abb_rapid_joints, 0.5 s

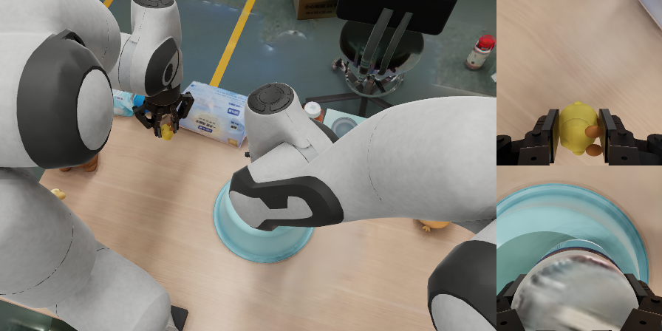R joints 47 -4 -3 -151 -8 143 89, 302 32 143, 1 -10 -100, -99 -12 0, 63. L joints -15 -3 24 -147 9 137 -85, 410 322 150, -12 6 -99, 65 -75 -12, 28. Camera -109 -14 968, 49 13 -86, 26 -97 0
T_ROB_R: MoveAbsJ [47.2,-4.1,-2.7,-150.5,-7.5,142.8,88.7], vmax, fine, tool0;
T_ROB_R: g_MoveTo 63.0;
T_ROB_L: MoveAbsJ [-15.5,-3.4,24.0,-147.2,8.7,137.3,-84.5], vmax, fine, tool0;
T_ROB_L: g_MoveTo 28.3;

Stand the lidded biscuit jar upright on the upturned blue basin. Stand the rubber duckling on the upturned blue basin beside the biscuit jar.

T_ROB_R: MoveAbsJ [46.0,-2.2,-1.6,-148.6,-7.7,142.5,88.9], vmax, fine, tool0;
T_ROB_R: g_MoveTo 22.9;
T_ROB_L: g_MoveTo 0.0;
